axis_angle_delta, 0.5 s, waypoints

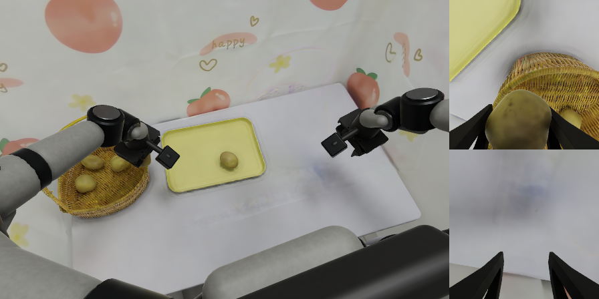R 255 -349 158, 1 -1 -100, 98 17 1, 43. L 422 171 126, 1 14 -99, -67 74 9, 46. Camera 23 76 822, 44 -16 -88, -33 -94 0

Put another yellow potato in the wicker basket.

right position: 0.0 0.3 0.0; rotation: 0.56 -0.55 0.62 0.2; gripper: 4.5
left position: -2.2 11.9 -5.5; rotation: 0.40 0.11 -0.91 15.3; gripper: 3.0
